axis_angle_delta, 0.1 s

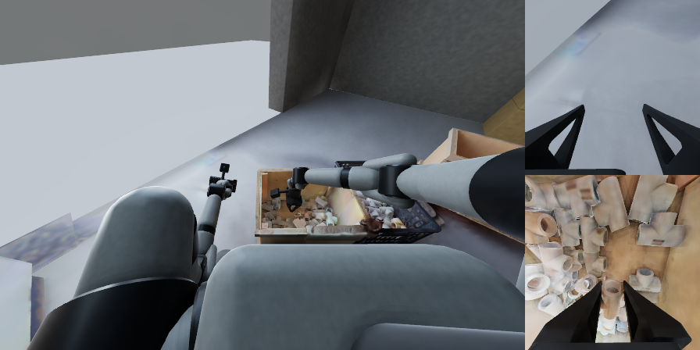R 453 -83 91, -19 2 -98, 98 -7 -19, 33. L 593 272 122, 75 11 -65, -3 -98 -20, 89. Base. Camera 63 60 740, 69 0 -72, 0 -100 0

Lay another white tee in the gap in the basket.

right position: -0.5 -1.0 3.4; rotation: 0.06 0.16 -0.99 4.0; gripper: 2.0
left position: 0.0 0.0 0.0
base: 0.0 0.0 0.0
